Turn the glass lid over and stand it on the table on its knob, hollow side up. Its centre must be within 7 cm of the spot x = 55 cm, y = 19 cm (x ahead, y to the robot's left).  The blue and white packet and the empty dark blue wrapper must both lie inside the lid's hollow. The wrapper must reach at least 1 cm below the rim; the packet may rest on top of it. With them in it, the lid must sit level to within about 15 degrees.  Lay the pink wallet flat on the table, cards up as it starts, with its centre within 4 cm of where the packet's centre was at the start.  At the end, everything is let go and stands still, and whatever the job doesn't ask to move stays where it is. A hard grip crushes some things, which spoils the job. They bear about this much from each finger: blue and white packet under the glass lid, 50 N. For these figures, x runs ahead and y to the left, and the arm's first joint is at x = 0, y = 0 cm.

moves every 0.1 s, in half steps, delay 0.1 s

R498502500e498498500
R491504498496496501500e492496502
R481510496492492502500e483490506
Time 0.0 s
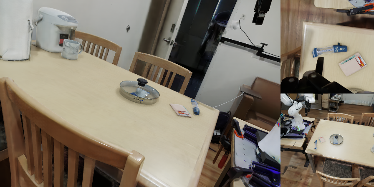C522 R612481442523597506465514407090e685422360

R466516495486484503500e471482509
R450522495481478506500e456476514
R437528496476474510500e442468517
R426530499472472511500e429464522
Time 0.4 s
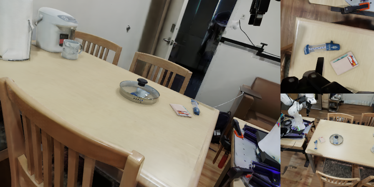C522 R605486440520598499476504403090e680420362

R418534502468468513500e416460527
R409538506467466518500e403458534
R400542511466464520500e397460542
R392548514465462525500e391462552
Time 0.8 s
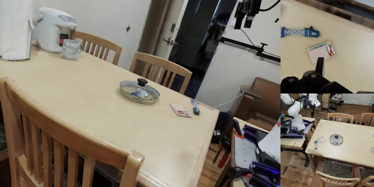C522 R595491439513598487491488401090e672416366

R388554520464460529500e387466563
R383558525463462535500e383472572
R382564531466462539500e383478580
R379568538467464543500e385486588
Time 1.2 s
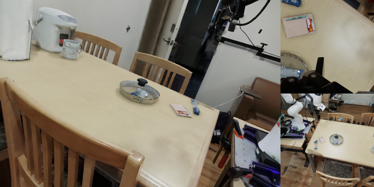C522 R579501439501595470514470406090e658412374

R381574544469468546500e386494596
R381578552474470549500e392504601
R384582557477474552500e397512606
R389584562482478555500e404522610
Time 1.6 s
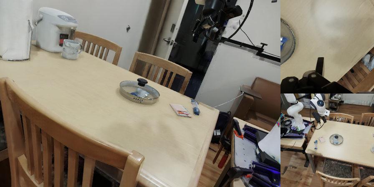C522 R561515445483587454539463416090e642412389

R394586567486484555500e413530612
R404590573490488556500e421536612
R411590576494492555500e429544611
R419592578497494552500e439550610
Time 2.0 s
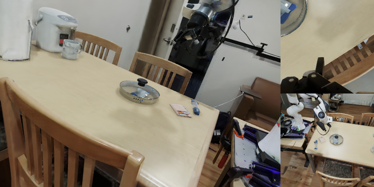C522 R550527452466578448552469420090e632415401

R428590578501498549500e446554607
R435588576502502547500e455556600
R443586575506504544500e464558594
R452582570507506539500e471556587
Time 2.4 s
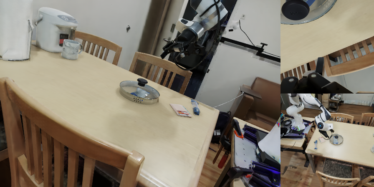C522 R542542461449569448557482420090e625422415

R460576567510506535500e477554577
R467568561509508531500e483550568
R471558554510508526500e489546558
R476546547509508523500e493538549
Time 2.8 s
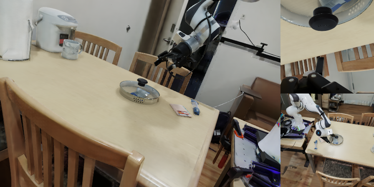C522 R538554468438562452556492417090e621429425

R478534540508506519500e496530538
R480520531507504513500e500522527
R483506524506504509500e502514516
R484498518504502507500
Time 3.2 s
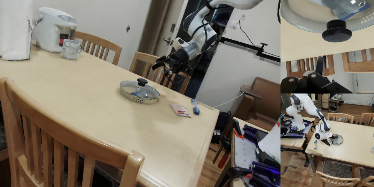C522 R537559472434560455555497416090e620433429

R487494515504502507500
R489494515504502507500
R491494512503502505500
R492496512
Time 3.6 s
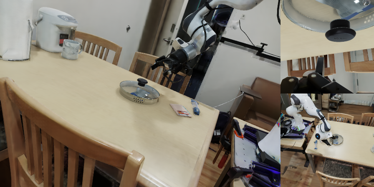C522 R536559473433559456554499416090e620433430

R495498507
R497500503
hold
hold
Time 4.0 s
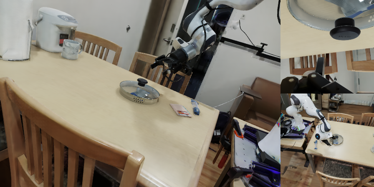C522 R536559474432559456554500416090e621434431

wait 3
R496504499498500502500
R491510498495500507500
R479526497491500514500
R468540493486500522500
R460550489482498527500
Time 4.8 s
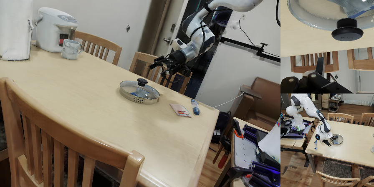C522 R533561473429555456553501415090e620437434

R456556487479498532500
R456554486478498530500
R455548484480498529500
R457536483485498522500
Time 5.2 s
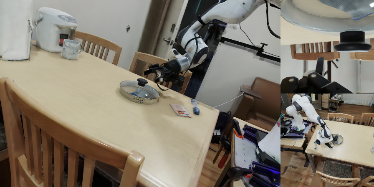C522 R527570470422540452553500415090e618447442

R459526483489498517500
R468514485494498510500
R476504487495496507500
R488496492497496505500
